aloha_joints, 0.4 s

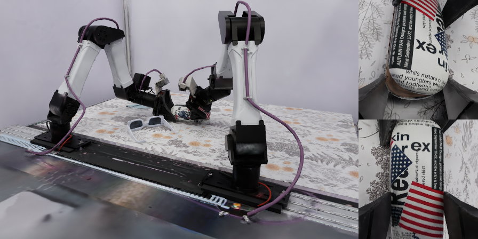R joints 29 114 62 10 -41 -72, 386 4 49, 18 85 -50, 80 17 58, 61. L joints -12 124 48 49 62 24, 382 81 17, 23 -95 -20, -97 -24 0, 62. Camera -578 -427 383, 84 43 -33, 46 -89 0
[-0.207, 2.164, 0.837, 0.861, 1.080, 0.410, 0.71, 0.497, 1.997, 1.085, 0.181, -0.719, -1.260, 0.71]

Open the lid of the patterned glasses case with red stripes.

[-0.206, 2.161, 0.843, 0.858, 1.073, 0.404, 0.65, 0.548, 1.985, 0.806, 0.752, -0.588, -1.381, 0.24]
